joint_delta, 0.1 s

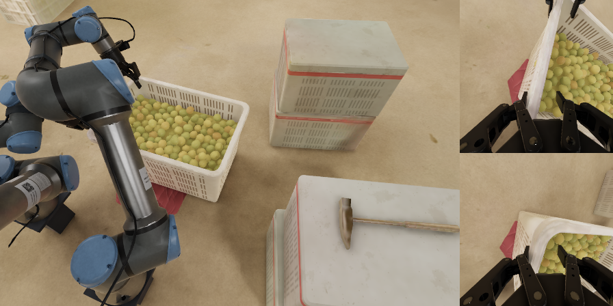R joints -47 -136 -53 -103 75 30, 546 244 284, 1 -45 -89, 48 -78 40, 57. L joints -61 -41 -158 -52 65 1, 330 185 287, 51 -12 -85, 49 -78 40, 57. Camera 42 -585 1073, 48 32 -82, 56 -83 0

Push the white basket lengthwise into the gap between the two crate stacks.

R495503499497495498499 L497500501502496498499
